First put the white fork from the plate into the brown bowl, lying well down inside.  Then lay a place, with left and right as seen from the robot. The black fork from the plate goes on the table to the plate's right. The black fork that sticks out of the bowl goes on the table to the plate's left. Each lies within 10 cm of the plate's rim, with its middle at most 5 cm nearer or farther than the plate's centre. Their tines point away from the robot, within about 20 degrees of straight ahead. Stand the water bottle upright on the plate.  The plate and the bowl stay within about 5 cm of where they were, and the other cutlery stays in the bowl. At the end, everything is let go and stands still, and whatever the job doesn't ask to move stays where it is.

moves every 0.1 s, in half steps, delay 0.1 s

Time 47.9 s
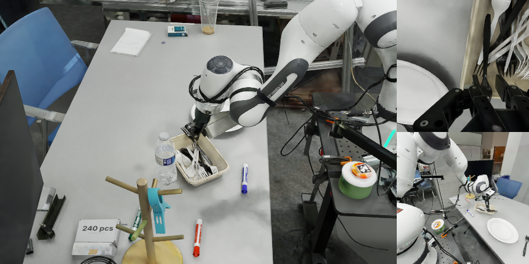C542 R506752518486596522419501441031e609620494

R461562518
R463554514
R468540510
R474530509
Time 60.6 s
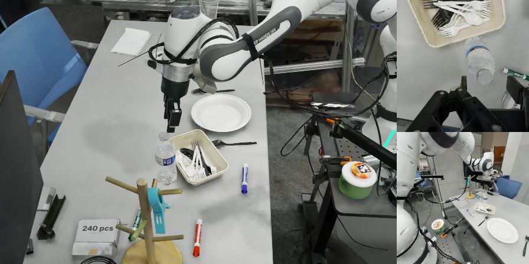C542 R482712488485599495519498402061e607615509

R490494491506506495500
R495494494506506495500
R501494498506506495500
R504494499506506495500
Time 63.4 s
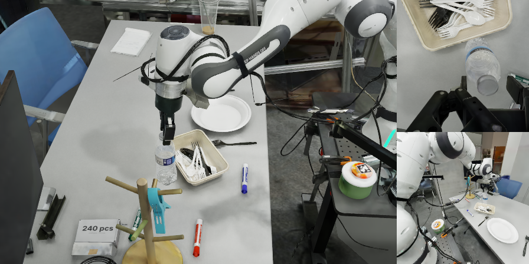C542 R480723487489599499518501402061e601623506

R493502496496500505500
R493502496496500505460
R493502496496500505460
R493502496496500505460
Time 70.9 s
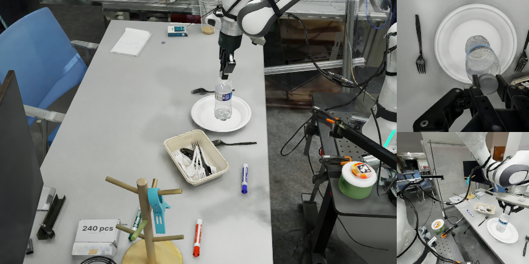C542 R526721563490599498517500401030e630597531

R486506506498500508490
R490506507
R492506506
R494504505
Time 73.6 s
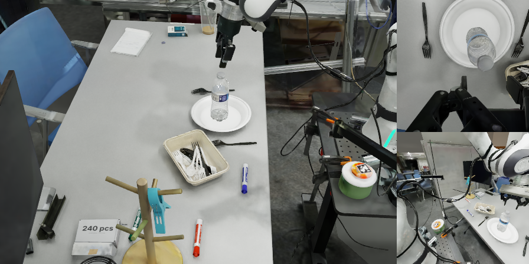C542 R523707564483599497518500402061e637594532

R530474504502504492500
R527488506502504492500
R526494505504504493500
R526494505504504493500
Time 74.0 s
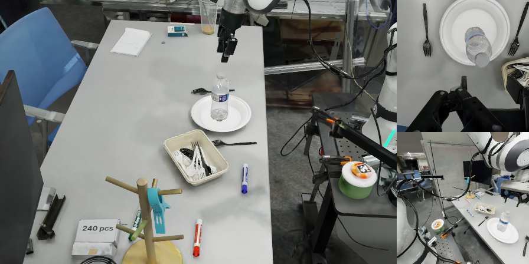C542 R524703564483598496519499402061e640593532

R526494505502504492500
R522494502502502494500
R517492499
R509494496
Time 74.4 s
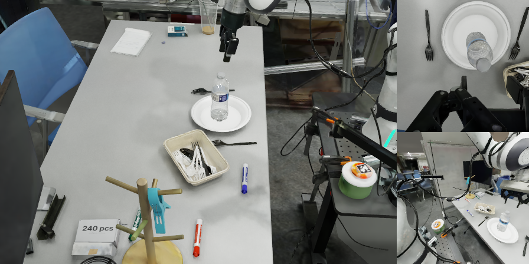C542 R526703565486599497517500402061e641593532

R506496493
R504502495
R501504496
hold
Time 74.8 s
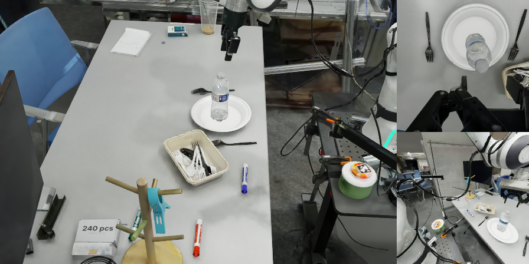C542 R527702565486599497517500401061e642593532

hold
hold
R495500503
R496500501
R496500501
R496500501
R496500501
R496500501
R496500501
R496500501
R496500501
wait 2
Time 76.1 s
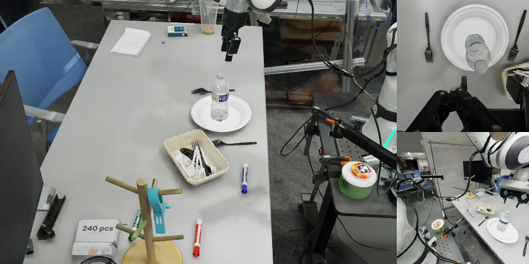C542 R528702565486599497517500402061e642593532

hold
hold
hold
hold
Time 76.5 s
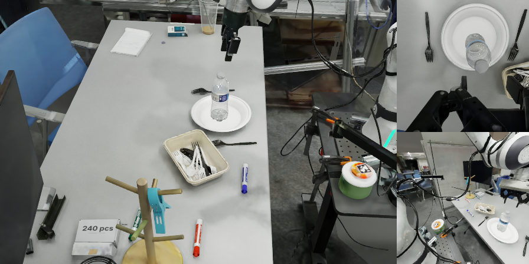C542 R527702565486599497517500402061e642593532

hold
hold
hold
hold
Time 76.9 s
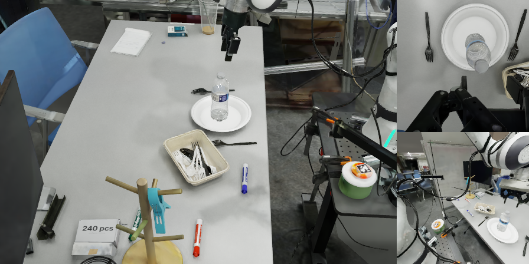C542 R527702565486599497517500402061e642593532

hold
hold
hold
hold
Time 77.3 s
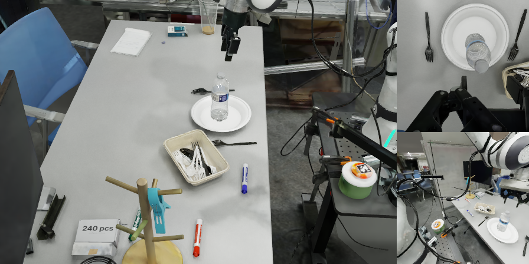C542 R527702565486599497517500402061e642593532

done
